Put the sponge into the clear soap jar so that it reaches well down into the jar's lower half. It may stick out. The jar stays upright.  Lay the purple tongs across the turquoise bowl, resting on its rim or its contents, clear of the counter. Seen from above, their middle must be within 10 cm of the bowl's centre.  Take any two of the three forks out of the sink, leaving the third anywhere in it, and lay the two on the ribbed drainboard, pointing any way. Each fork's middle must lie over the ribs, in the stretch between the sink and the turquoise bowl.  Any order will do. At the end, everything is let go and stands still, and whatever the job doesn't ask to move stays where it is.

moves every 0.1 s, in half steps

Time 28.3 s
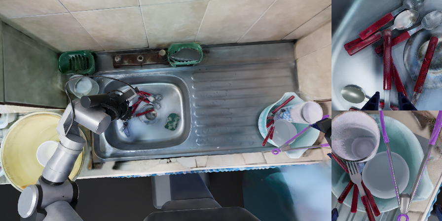C587 R626630234530594516549500413102e643553171 L463694268530593522560500420021e419622194

L503530505
L499526504
L499522502
L500520500
L500518497
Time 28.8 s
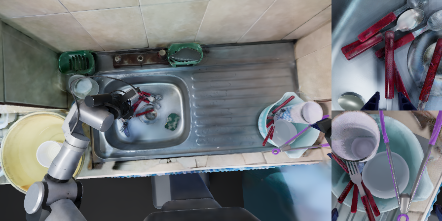C587 R626630234530594516549500413102e643553171 L463700269530593523560500420021e421624194

L500518497
L498518499
L498518499
L498512499
L500506497
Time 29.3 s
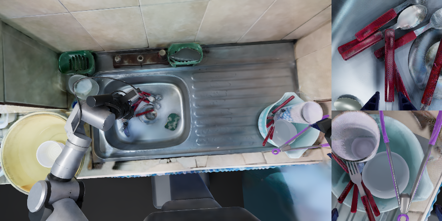C587 R626630234530594516549500413102e643553171 L463703269530593523560500420021e422625194

hold
hold
L506518502
L512530508
L513530506
L511518512
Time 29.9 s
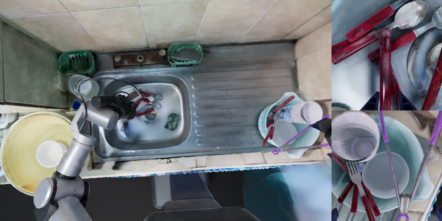C587 R626630234530594516549500413102e643553171 L465709269530593522560499420021e425628195

L510508516
L508502515
L505502512
L504506511
L502508510
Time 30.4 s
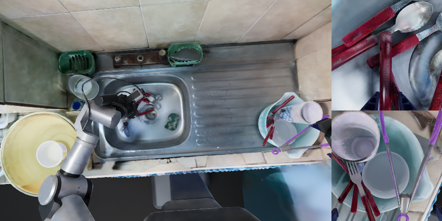C587 R626630234530594516549500413102e643553171 L465712270530593522560499420021e426629196

L502504510
L502500510
L503500508
L502498507
L500498506
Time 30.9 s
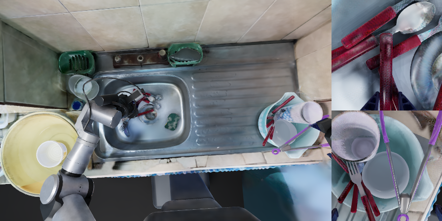C587 R626630234530594516549500413102e643553171 L466713270530593522560499420022e427630196

L500498506500502500479
L500498506500502500479
L498498506502500501488
L499498504502500501488
L499498504502500501488
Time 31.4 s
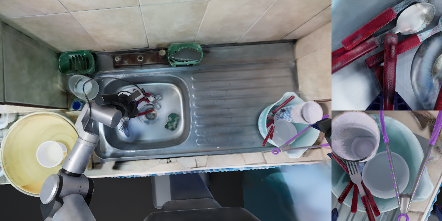C587 R626630234530594516549500413102e643553171 L466713271531593522560499420013e427630196

hold
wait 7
L500484503
L500470503
L503438505
L506412505
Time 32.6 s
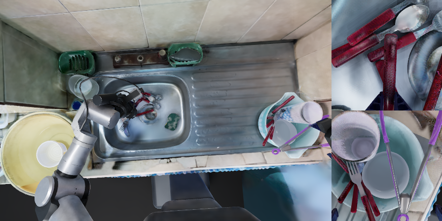C587 R626630234530594516549500413102e643553171 L465706270530593521560499420013e424627196

L506400508
L508402507
L506402508
L505400507
L505438507
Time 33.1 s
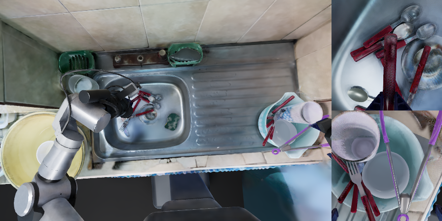C587 R626630234530594516549500413102e643553171 L465683271530593522560500420013e419618198

L505476507
L504496501
L504496501
L504496501
L504496501
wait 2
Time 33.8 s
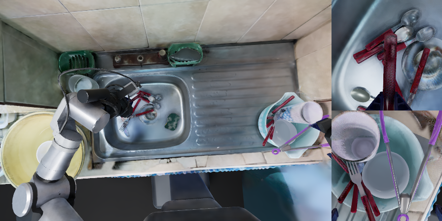C587 R626630234530594516549500413102e643553171 L466681271530593522560500420013e419618198

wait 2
L530494497500502500490
L558488495498504499490
L572484494501508498490
L540490497
L542496494
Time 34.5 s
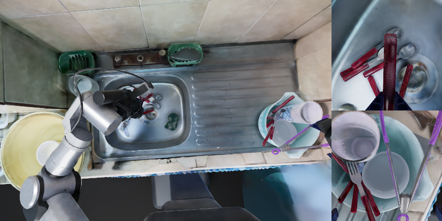C587 R626630234530594516549500413102e643553171 L478679270532592522557500418013e423619202

L558496495500502500490
L573494492501508498490
L568496496501506498490
L569500494
L566500494502504501490
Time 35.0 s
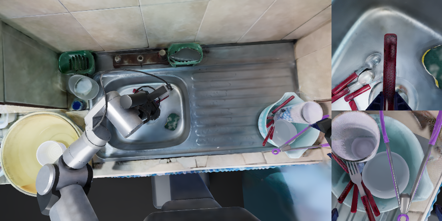C587 R626630234530594516549500413102e643553171 L495678268533592521555499416013e431622208

L568500493502506501490
L570500493501506498490
L569500494
L568500496500504500490
L569500494500506500490
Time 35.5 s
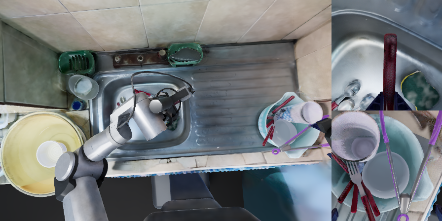C587 R626630234530594516549500413102e643553171 L514677266535591520551499414013e442625214

L569502494e552514519
L568502496502504501490e555512516
L569502494501504498490
L566502494501504498490
L568502496
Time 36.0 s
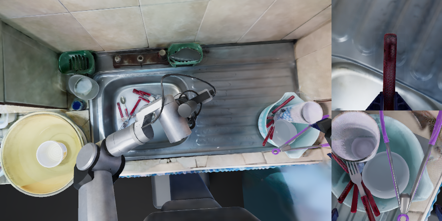C587 R626630234530594516549500413102e643553171 L532677265537591519548499412013e455627219

L571500495500504500490
L568502496
L566504497503504500490
L568504496503506500490
L559504496
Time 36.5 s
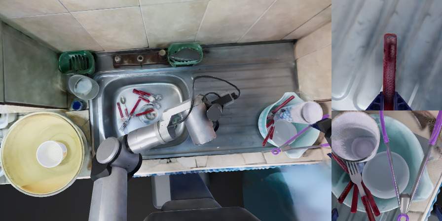C587 R626630234530594516549500413102e643553171 L549678263538591518544500410013e468626222

L544516499e529484512
L531526501e518486510
L521526500
L520520499
L516518500
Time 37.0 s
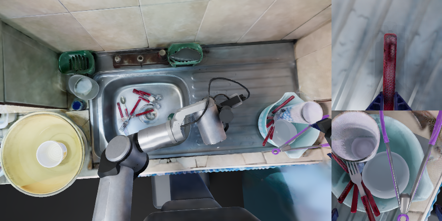C587 R626630234530594516549500413102e643553171 L558682262538591518544500410013e475624223

L511514502500502500490e503486508
L509512502e499482513
L505510504
L502512501
L502514501
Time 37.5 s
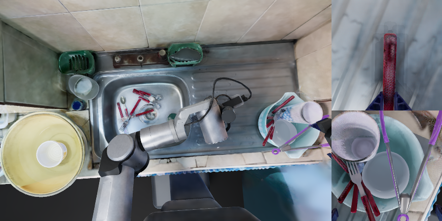C587 R626630234530594516549500413102e643553171 L560685262539590518543499410013e476622224

L499516502
L497512500e492490506
L496508499e492490506
L496502505
hold
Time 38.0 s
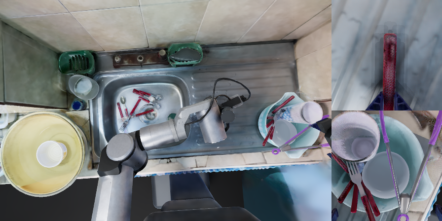C587 R626630234530594516549500413102e643553171 L560686262538591518543499410013e476621225

hold
hold
L499502502500500500514
L499500502500500500513
L499500502500500500510
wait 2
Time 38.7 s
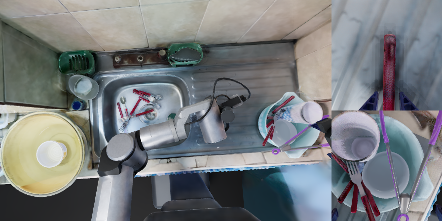C587 R626630234530594516549500413102e643553171 L560686262538591518543499410024e475621225

hold
L487472499500498500500
L476444497
L457454497501494498500
L437482496500490500500
L426500491497488500500
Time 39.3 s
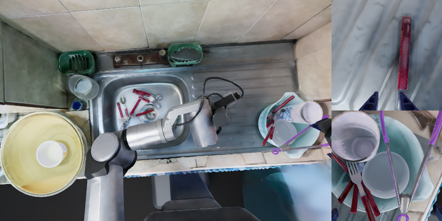C587 R626630234530594516549500413102e643553171 L549678263537590521549500413024e466619226

L454504489497492500500
L454504489497492500500
L437504490497490500500
L423506491496488502500
L454504486497492500500
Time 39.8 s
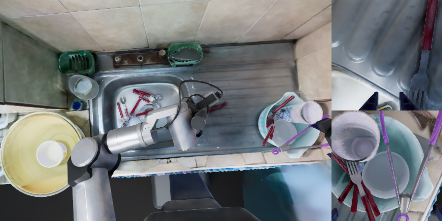C587 R626630234530594516549500413102e643553171 L535677262535591524556500417024e453620223

L452506488497492500500
L438508488497490500500
L424510489496486502500
L452508488497492500500
L452512488497492500500
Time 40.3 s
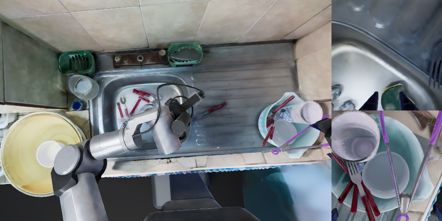C587 R626630234530594516549500413102e643553171 L522677262532591526562500421024e443619219

L438516488497490500500
L427520489496488502500
L454514489497492500500
L455518487497492500500
L441524488497490500500
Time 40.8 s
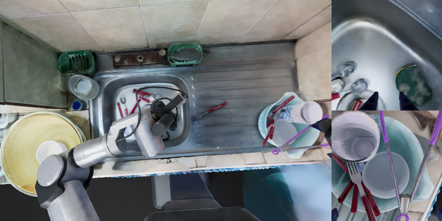C587 R626630234530594516549500413102e643553171 L507680261529591528568500427024e431619212

L428528488497488500500
L431530487497488500500
L433534489497488500500e466510451
L433536489497490500500e468510451
L458526487496494499500
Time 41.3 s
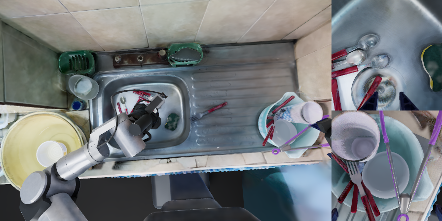C587 R626630234530594516549500413102e643553171 L490686260527592530575500433024e422619201

L457528489496492502500
L445536489497490500500
L431544487496488502500
L454532489496492502500
L454530489497492500500
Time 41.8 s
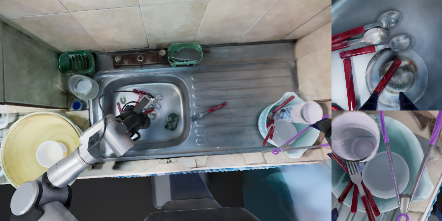C587 R626630234530594516549500413102e643553171 L479692259524592531579500438024e417618195

L444536488497490500500
L434544484496488502500
L455532487497492500500
L461528487497492500500
L465526488497494500500
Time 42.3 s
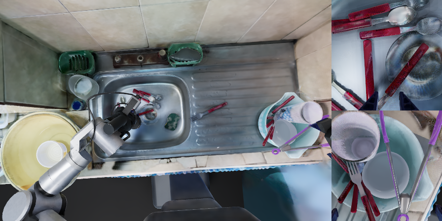C587 R626630234530594516549500413102e643553171 L467699259522592533583500444024e413616189

L464526487496494502500
L472522489497494500500
L478518489
L481516488497496500500
L482516490
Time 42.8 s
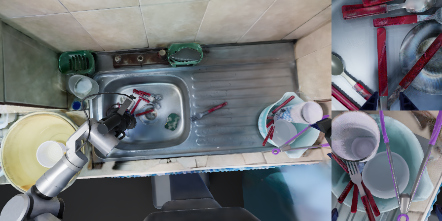C587 R626630234530594516549500413102e643553171 L461702259520592533585501447024e412616186

L484516488
L482514487496496499500
L484514488496496499500
L488512489e502510489
L495510488e502510489
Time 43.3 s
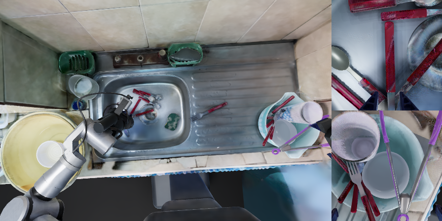C587 R626630234530594516549500413102e643553171 L458703259520592533585500448024e412616185

L498510487
L498508490
L498508490
L498508490
L497506492
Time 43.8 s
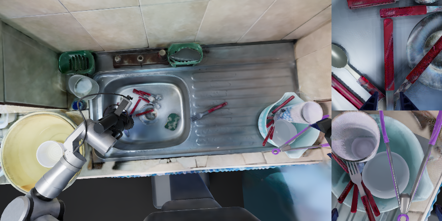C587 R626630234530594516549500413102e643553171 L458704258520593532586499448024e412617185

L498504496
hold
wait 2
L508526512
L516552524500498500500
L514536523
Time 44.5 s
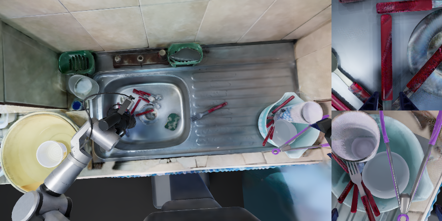C587 R626630234530594516549500413102e643553171 L460711258520593531586498449024e415621186

L505514518
L504512514
L504510511
L502504510
L502498510503500500476
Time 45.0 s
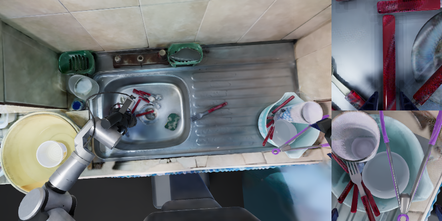C587 R626630234530594516549500413102e643553171 L459715259520593531586499450024e417624187

L505496510503500500476
L503494508502500501488
L505494507502502501488
L505494507501502498488
L505480507
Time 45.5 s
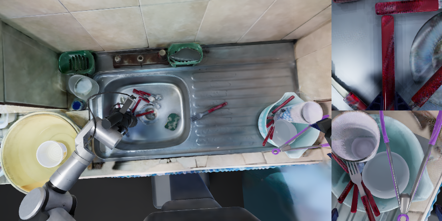C587 R626630234530594516549500413102e643553171 L460715259520593531586499449013e417623187

L501466508
L503434508
L505410507
L505396510
L505398507
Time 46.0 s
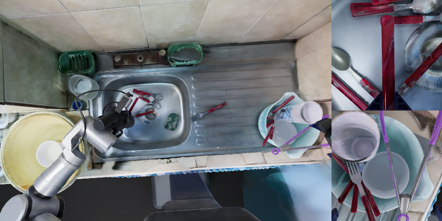C587 R626630234530594516549500413102e643553171 L460697259520593531587499450013e412615187

L503398508
L503398508e486462507
L503438508e495484503
L505476507
L503496500
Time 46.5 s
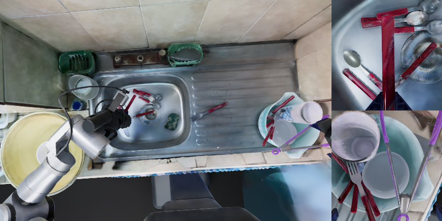C587 R626630234530594516549500413102e643553171 L460682260520593532586499449013e410609188

L503496503
L502496501
L502496501
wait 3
L530492497502506501490
L559488493502512501490
L576484492501516498490
L548490494500512500490
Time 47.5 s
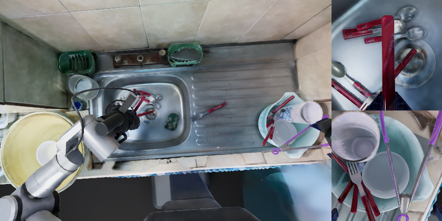C587 R626630234530594516549500413102e643553171 L469679259522593531583499444013e412611192

L548494494500510500490
L562496493500512500490
L576494492501514498490
L545496494501508498490
L543498493501508498490
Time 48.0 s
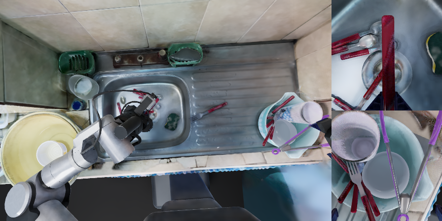C587 R626630234530594516549500413102e643553171 L484678257525592529577499436013e418615199

L559500493500510500490
L576500489500514500490
L545500494500508500490
L545502494501508498490e528522517
L559502493501510498490e541528523
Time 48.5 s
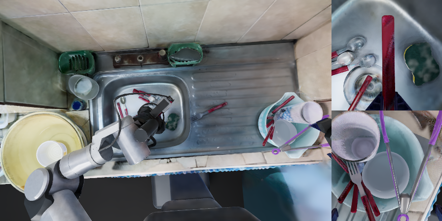C587 R626630234530594516549500413102e643553171 L498678255528592527571499429013e426620205

L573502490500512500490
L544500496500506500490
L546500496500508500490
L559502493500510500490
L573502490501512498490
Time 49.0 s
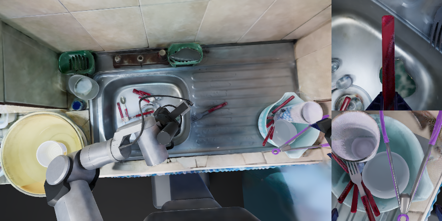C587 R626630234530594516549500413102e643553171 L514678253531592525564499423013e436624212

L544502496502506501490
L545502494500508500490
L561502495500510500490
L572500491500512500490
L544500496502506501490
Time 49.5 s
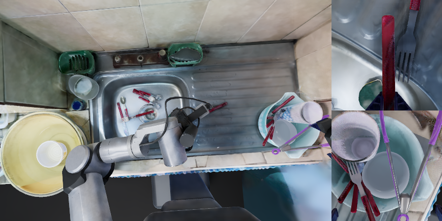C587 R626630234530594516549500413102e643553171 L528678251533592522558499418013e447626217

L544502496502506501490
L559504493500510500490
L572502491501512498490
L542502497501506498490
L545502494500508500490
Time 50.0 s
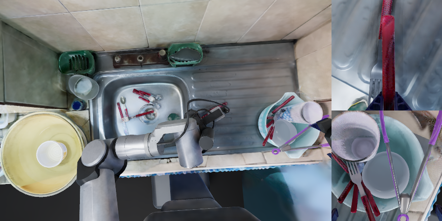C587 R626630234530594516549500413102e643553171 L541678249535591520551499414013e458626220

L561504495500512500490
L569502491501512498490
L535504496
L525514498502504501490
L527524500e522494506
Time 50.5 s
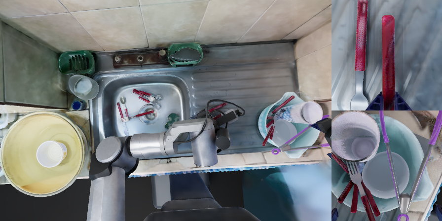C587 R626630234530594516549500413102e643553171 L553680248537591518545500411013e468626222

L530524497e520492507
L521520497
L518518497500502500490
L514514499
L511512499
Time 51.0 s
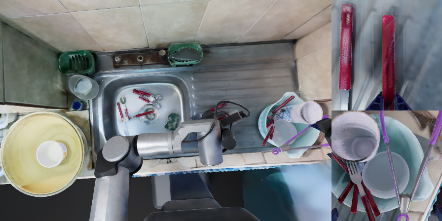C587 R626630234530594516549500413102e643553171 L558684247537591518544500410013e471625223

L511510499e506486508
L506512500e502484510
L500514503
L499514502
L500508500
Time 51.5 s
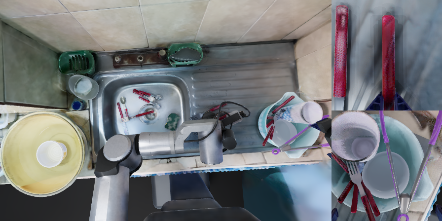C587 R626630234530594516549500413102e643553171 L559687247537591518544500410013e472623224

L501506498
L501504498
L500504497
L500504497
L500504497
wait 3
L498502499498500499514
L500502500498502499512
L500500500499500502510
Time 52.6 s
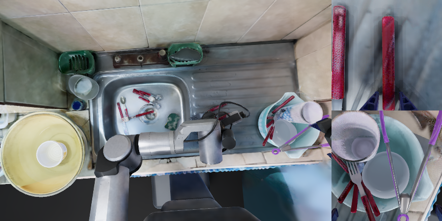C587 R626630234530594516549500413102e643553171 L559687247537591517543500410023e472624224

hold
hold
hold
L487470502499498502500
L475440502497496503500
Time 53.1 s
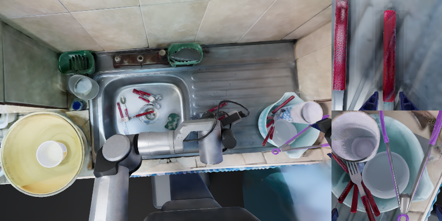C587 R626630234530594516549500413102e643553171 L557684247535592516545498411024e471623224

L457448507495488506512
L440472508492480509512
L438486507491480511507
L439486503491480511511
L434488503489478512511
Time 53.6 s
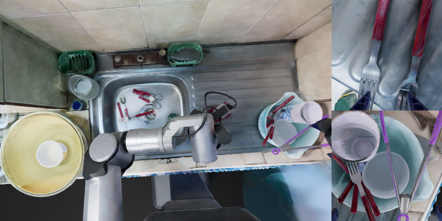C587 R626630234530594516549500413102e643553171 L541678248524596514560496420043e465619226

L438488504488480511506e470472510
L437494506488478511511e471470512
L433496510490476515511
L448500505491482511506
L454510507491482511509
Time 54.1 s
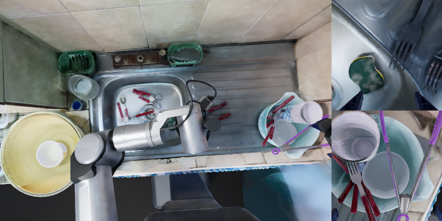C587 R626630234530594516549500413102e643553171 L526678249513599507575495434058e458615227

L444528504488476514509e483482504
L456526501491480511505e483478507
L471534506495486509507
L475552504492484509506
L470562501489482509500
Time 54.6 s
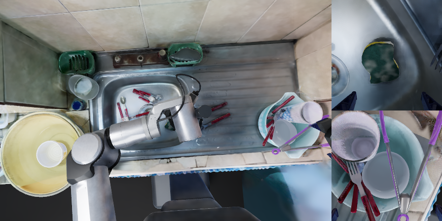C587 R626630234530594516549500413102e643553171 L517686250504600501584497446070e457613228

L481542497492490506500
L490536496493492505507
L493538496495492503507e510502501
L488540495495490506500e507502501
L489530501498492506500
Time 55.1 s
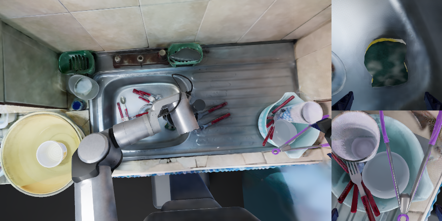C587 R626630234530594516549500413102e643553171 L513697249499600494589498455076e459616227

L496518505497496503500
L496516502497496503500
L497516497
L497516497499496502500
L495518496
